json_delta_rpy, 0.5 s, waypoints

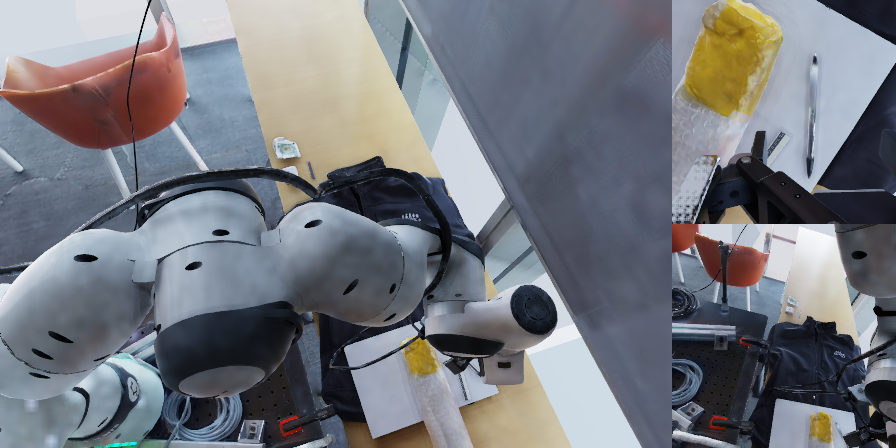R 671 -70 113, 0 2 -100, 87 49 1, 81. Camera 370 -139 1020, 11 41 -90, 96 -26 0

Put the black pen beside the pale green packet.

{"arm": {"position": {"x": 7.7, "y": -6.7, "z": -4.2}, "rotation": {"roll": -0.2, "pitch": -0.6, "yaw": 1.0}}}
